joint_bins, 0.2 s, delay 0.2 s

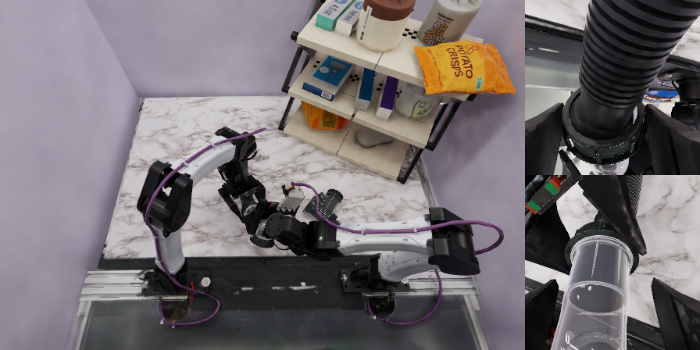R joints 78 77 45 -5 38 65, 153 46 147, 73 48 -49, 16 -81 -57, 85. L joints -32 108 85 -81 26 -59, 183 70 124, -43 -24 -87, 50 -87 -1, 67. Camera -156 39 940, 50 0 -87, -1 -100 0

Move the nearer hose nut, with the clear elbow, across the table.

128 128 128 128 128 128 255 127 129 129 127 129 128 167
